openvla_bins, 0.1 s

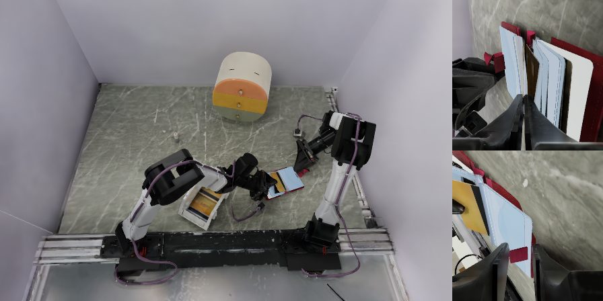R 285 71 1043, -77 54 35, 54 24 81, 23. L 184 126 989, 87 34 35, -49 58 65, 0. Camera 938, 4 -51 -86

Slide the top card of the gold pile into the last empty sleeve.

128 128 128 128 128 128 66 128 125 124 127 126 128 0
